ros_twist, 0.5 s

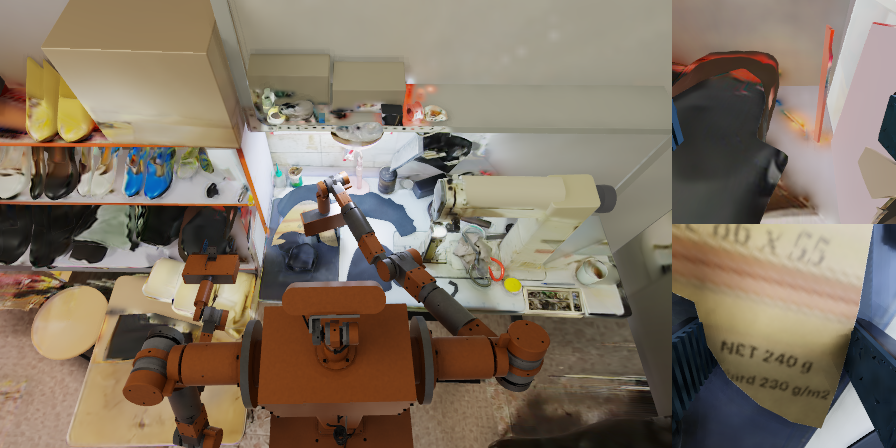R 522 30 32, -1 -2 -100, 30 -96 2, 59. L 464 391 95, 94 -1 -35, -2 -100 -2, 88. Camera -167 -6 1323, 50 0 -87, -2 -100 -1

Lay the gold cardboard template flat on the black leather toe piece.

right_twist: {linear: {x: 0.003, y: -0.009, z: 0.047}, angular: {x: 0.00, y: 0.00, z: 0.05}}
right_gripper: {position: 0.053}
left_twist: {linear: {x: 0.000, y: 0.000, z: 0.000}, angular: {x: 0.00, y: 0.00, z: 0.00}}
left_gripper: {position: 0.088}
